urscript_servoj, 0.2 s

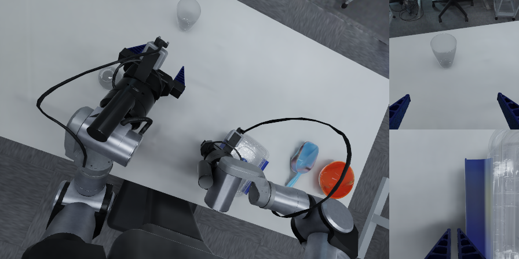R joints -58 -30 77 -114 -36 93 19, 278 -52 61, 31 -7 -95, -24 -97 0, 10. L joints -9 9 7 -139 14 83 92, 445 221 257, 83 -11 -55, -14 -99 0, 103. Camera 278 172 852, 4 -16 -99, 39 -91 16
servoj([-1.0087, -0.5181, 1.3476, -1.9813, -0.6219, 1.6279, 0.3285]) # right
rq_move(232) # right
servoj([-0.1511, 0.1548, 0.1307, -2.4205, 0.2446, 1.4439, 1.5991]) # left
rq_move(0) # left

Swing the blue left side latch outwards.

servoj([-1.0409, -0.5195, 1.3068, -2.0272, -0.6713, 1.6872, 0.3385]) # right
rq_move(231) # right
servoj([-0.0025, 0.1549, 0.0665, -2.4592, 0.2565, 1.2723, 1.6892]) # left
rq_move(3) # left
